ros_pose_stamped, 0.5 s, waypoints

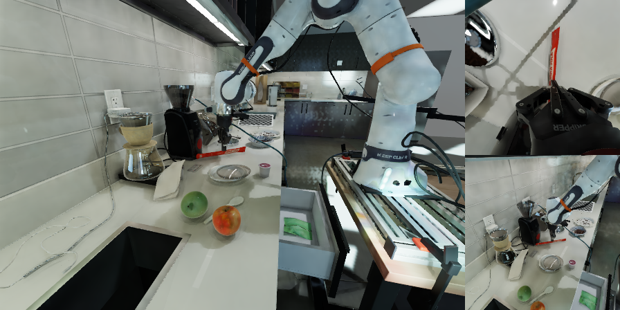R 606 -140 44, 2 0 -100, -61 80 -1, 1. Camera 358 720 340, 22 -91 -35, -97 -23 0
pose: {position: {x: 0.6063, y: -0.1403, z: 0.0439}, orientation: {x: -0.319, y: 0.948, z: -0.003, w: 0.011}}
gripper: {position: 0.0011}

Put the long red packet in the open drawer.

pose: {position: {x: 0.5958, y: -0.1382, z: 0.0715}, orientation: {x: -0.322, y: 0.947, z: -0.001, w: 0.002}}
gripper: {position: 0.0000}
